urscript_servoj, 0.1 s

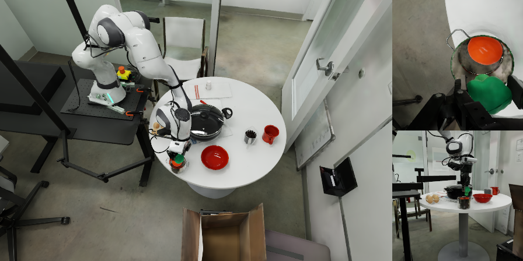R joints -21 40 -17 -113 6 149 12, 463 -381 119, -11 -7 -99, 78 61 -13, 49. Camera 607 -929 1171, -5 57 -82, 99 10 1
servoj([-0.3611, 0.7006, -0.2916, -1.9713, 0.1116, 2.6073, 0.2096])
rq_move(108)

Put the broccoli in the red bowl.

servoj([-0.3461, 0.6855, -0.3038, -1.9805, 0.1141, 2.5930, 0.2192])
rq_move(230)
